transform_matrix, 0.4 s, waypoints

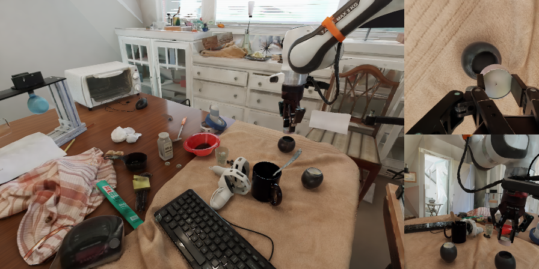R 471 -238 111, -13 8 -99, -66 74 14, 37. Camera 382 544 503, 45 -73 -51, -85 -52 0
matrix: -0.740 -0.660 -0.125 0.471 -0.671 0.738 0.076 -0.238 0.043 0.140 -0.989 0.111; gripper: 0.037

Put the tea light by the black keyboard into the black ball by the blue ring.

matrix: -0.751 -0.642 -0.156 0.463 -0.660 0.733 0.165 -0.248 0.008 0.227 -0.974 0.079; gripper: 0.000
